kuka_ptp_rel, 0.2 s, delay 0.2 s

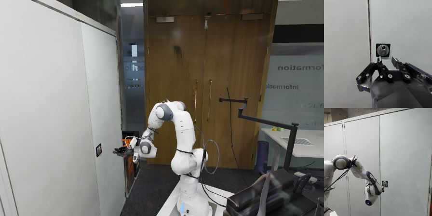R joints -27 17 9 -137 137 112 14, 648 -45 245, 93 38 0, 38 -93 1, 42. Camera -284 891 915, 46 -86 -24, -88 -47 0

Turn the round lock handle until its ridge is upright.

PTP_REL {A1 -0.16, A2 0.10, A3 0.13, A4 0.07, A5 -0.01, A6 0.01, A7 -0.05}
GRIP(41.6)
